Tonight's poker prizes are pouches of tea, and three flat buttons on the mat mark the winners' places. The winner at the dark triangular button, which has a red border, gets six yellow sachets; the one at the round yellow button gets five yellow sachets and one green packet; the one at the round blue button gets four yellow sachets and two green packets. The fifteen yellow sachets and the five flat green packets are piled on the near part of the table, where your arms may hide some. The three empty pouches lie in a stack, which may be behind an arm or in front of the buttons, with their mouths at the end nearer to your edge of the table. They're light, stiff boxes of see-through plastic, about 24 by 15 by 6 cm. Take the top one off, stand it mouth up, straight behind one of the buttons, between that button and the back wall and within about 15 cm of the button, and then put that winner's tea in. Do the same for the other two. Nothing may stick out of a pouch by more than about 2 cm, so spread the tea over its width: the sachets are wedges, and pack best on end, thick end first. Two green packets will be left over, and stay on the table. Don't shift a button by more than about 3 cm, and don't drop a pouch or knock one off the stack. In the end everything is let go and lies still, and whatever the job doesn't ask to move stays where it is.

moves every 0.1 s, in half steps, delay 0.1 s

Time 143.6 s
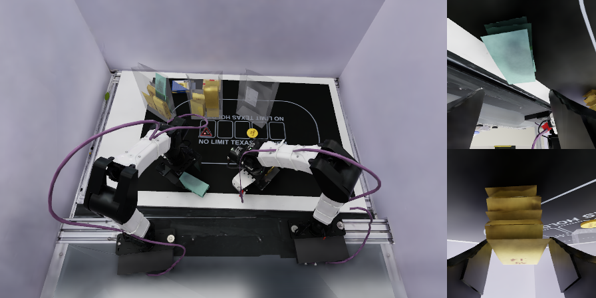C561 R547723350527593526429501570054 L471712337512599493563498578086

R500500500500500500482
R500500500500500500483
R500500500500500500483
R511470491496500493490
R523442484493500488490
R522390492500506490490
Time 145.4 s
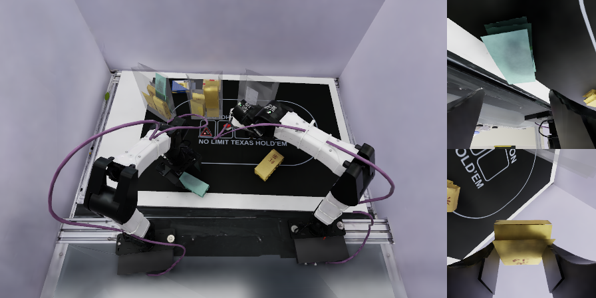C561 R544674377526568569520426565053 L471712337512599493563498578086

R495388572584574576490
R495394572584572576490
R496394571585570578490
R498392569587566581490
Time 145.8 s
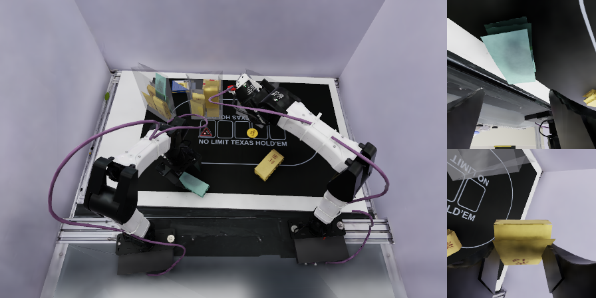C561 R544660388532551580560424524053 L471712337512599493563498578086

R499388568589564582490
R499386571590562584490
R496386573591562585490
R487400588589556582490
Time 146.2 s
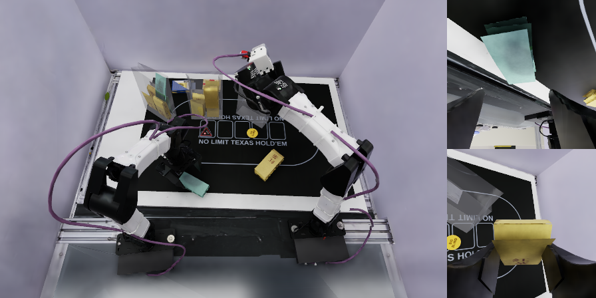C561 R545645399542533585583449479053 L471712337512599493563498578086

R482412598585552578490
R473452603560534554490
R466486600538520533490
R469508582521508516490
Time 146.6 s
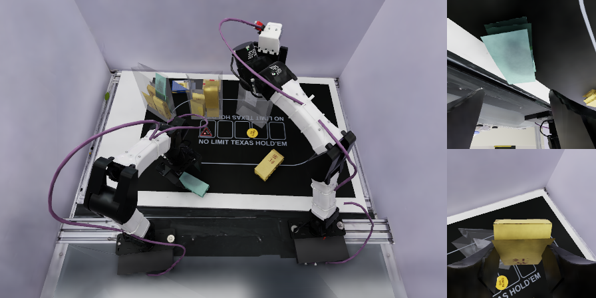C561 R542638414551522583586482452053 L471712337512599493563498578086

R474508566513506510490
R485490538512502508490
R492470519513502510490
R501468502511500507490
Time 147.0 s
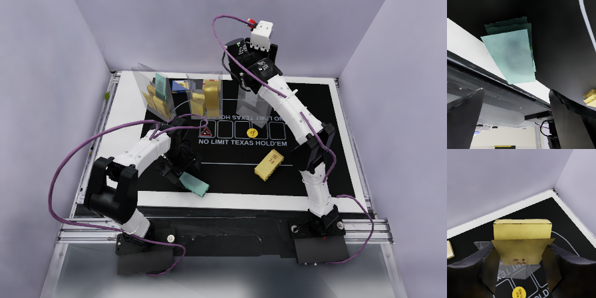C561 R538644423553521582585484450053 L471712337512599493563498578086

R503464497511500507490
R503466497511500507490
R503466497509500505490
R503468497509500505490
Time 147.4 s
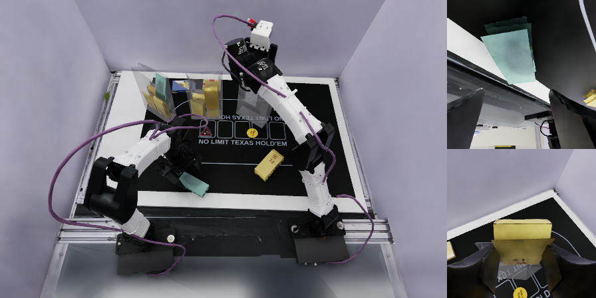C561 R538643423552521583585486450053 L471712337512599493563498578086

R503470495508500504490
R505472493505500503490
R506476492
R506480492
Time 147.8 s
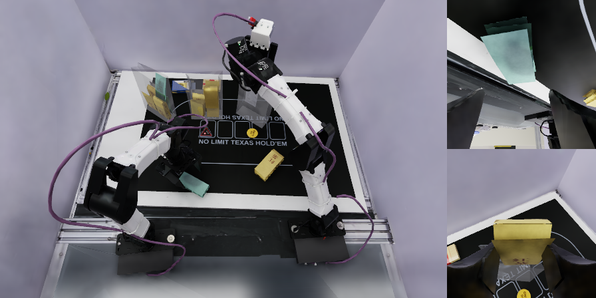C561 R538642424552519583586488449053 L471712337512599493563498578086

R505486493
R505490493
R503498495
R503504497
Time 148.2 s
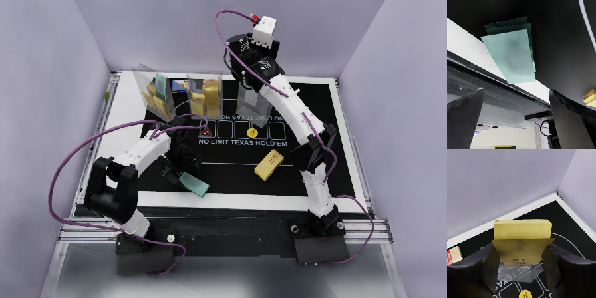C561 R539639423552519584586491449053 L471712337512599493563498578086

R502506499
R500506500
R498504501
R498504501
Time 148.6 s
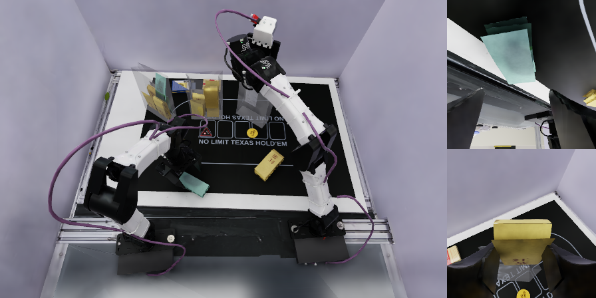C561 R539639422552519583585489449053 L471712337512599493563498578086

R498504501
R498508504
R498510504
R498510504
R497508503
R497508503
R493518514505500503490
R488526523509500508490
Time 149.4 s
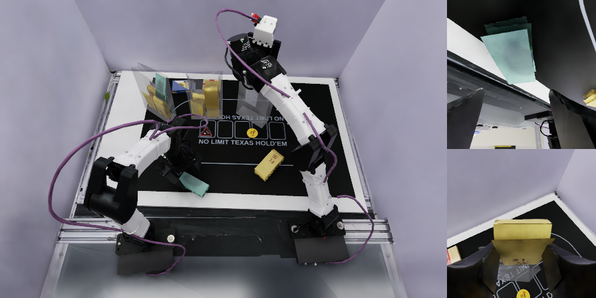C561 R539639422552519583585490449053 L471712337512599493563498578086

R488548523509500508490
R492550519512500508490
R502546509512498508490
R508534504512498508490
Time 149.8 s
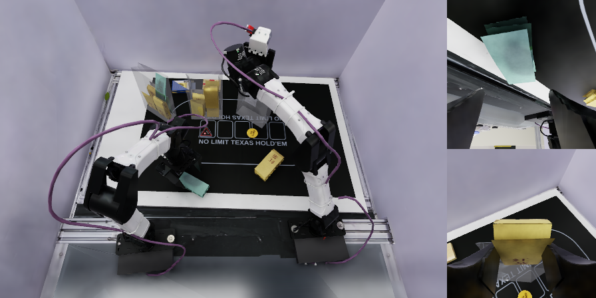C561 R538653425553520583585486449053 L471712337512599493563498578086

R516520500513498510490
R520514499512498511490
R522516498509498508490
R519518498504498505490
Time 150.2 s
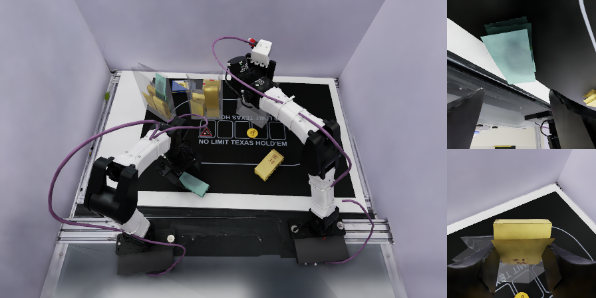C561 R542660424554519582584486448053 L471712337512599493563498578086

R507508499504496505523
R498498501504494505523
R494488502505494506520
R494486502505494506500
